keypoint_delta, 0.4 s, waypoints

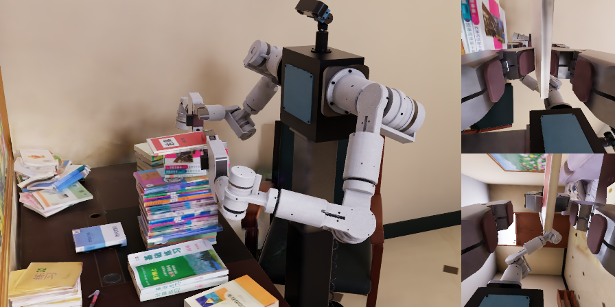R -91 573 1780, 20 0 -98, 1 100 0, 101. L -81 581 1718, -20 -10 98, 2 -100 -10, 17. Camera 1018, 0 34 94, 100 0 0

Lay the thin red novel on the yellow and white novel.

R468494657497497499496506500 L542533391495507500496498498
